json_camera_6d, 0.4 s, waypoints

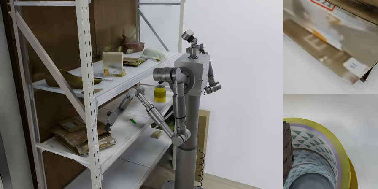R 176 -121 2389, -76 58 29, 10 -35 93, 52. L -205 196 1551, -52 70 49, 35 -35 87, 56. Camera 881, 0 -94 -34
{"right": {"position": [0.176, -0.121, 2.389], "rotation": [-0.641, -0.739, -0.207, 0.097, -0.346, 0.933], "gripper": 0.052}, "left": {"position": [-0.205, 0.196, 1.551], "rotation": [-0.777, -0.626, 0.067, 0.355, -0.348, 0.868], "gripper": 0.056}}

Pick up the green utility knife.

{"right": {"position": [0.179, -0.130, 2.385], "rotation": [-0.642, -0.738, -0.208, 0.097, -0.348, 0.933], "gripper": 0.052}, "left": {"position": [-0.211, 0.160, 1.678], "rotation": [-0.609, -0.783, 0.129, 0.572, -0.320, 0.756], "gripper": 0.055}}
